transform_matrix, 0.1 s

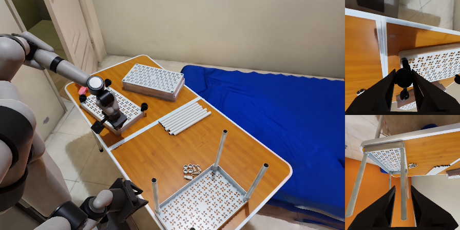R 218 -228 198, 69 -5 -72, 8 100 1, 36. L 315 197 76, 10 23 -97, -20 96 20, 37. Camera 134 -507 860, 40 56 -73, 82 -58 0
right matrix: -0.715 0.084 0.694 0.218 0.065 0.996 -0.055 -0.228 -0.696 0.006 -0.718 0.198; gripper: 0.036
left matrix: -0.975 -0.197 0.103 0.315 -0.170 0.959 0.227 0.197 -0.143 0.204 -0.968 0.076; gripper: 0.037

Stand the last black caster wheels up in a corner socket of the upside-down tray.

right matrix: -0.715 0.085 0.694 0.218 0.065 0.996 -0.055 -0.228 -0.696 0.006 -0.718 0.198
left matrix: -0.975 -0.199 0.102 0.316 -0.171 0.958 0.229 0.197 -0.143 0.206 -0.968 0.075; gripper: 0.000
